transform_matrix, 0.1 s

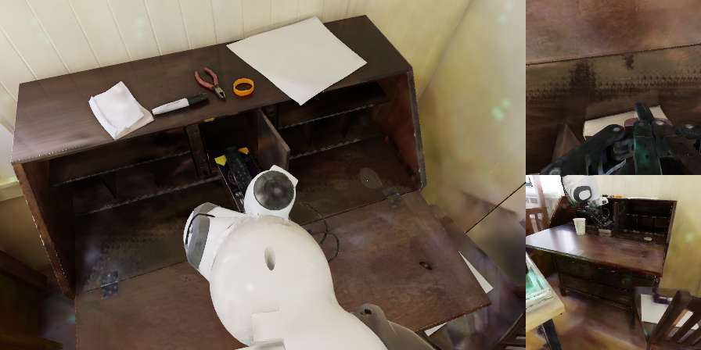R 589 146 47, 32 14 -94, -39 92 1, 0. Camera 197 69 837, 55 9 -83, 15 -99 0
matrix: -0.866 -0.387 0.317 0.589 -0.359 0.922 0.145 0.146 -0.349 0.011 -0.937 0.047; gripper: 0.000

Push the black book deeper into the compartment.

matrix: -0.861 -0.375 0.344 0.604 -0.347 0.927 0.142 0.143 -0.372 0.003 -0.928 0.027
